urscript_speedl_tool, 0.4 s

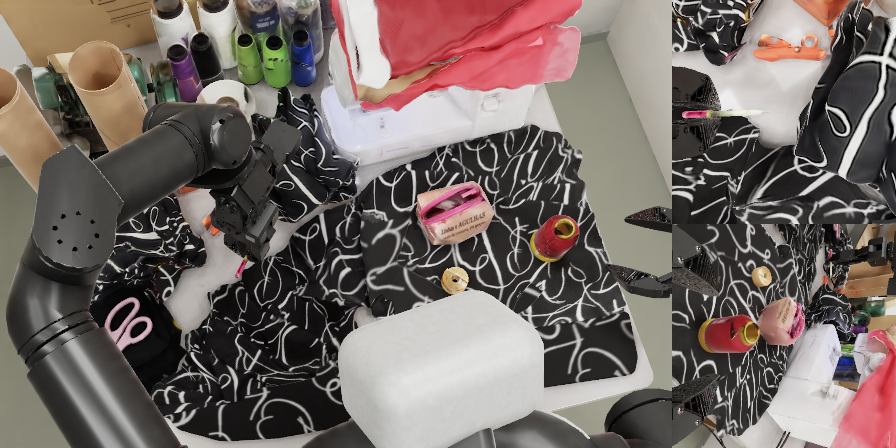R 419 1181 419, -78 47 41, 46 0 89, 78. L -138 1233 419, -7 100 -6, 89 3 -45, 6. Camera 1305, 0 93 36, 100 0 0

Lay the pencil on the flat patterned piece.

speedl(in_tool([0.000, 0.000, 0.000, 0.00, 0.00, 0.00]), a=5) # right
rq_move(41) # right
speedl(in_tool([-0.010, 0.253, -0.034, -0.30, 0.00, -0.22]), a=5) # left
rq_move(255) # left
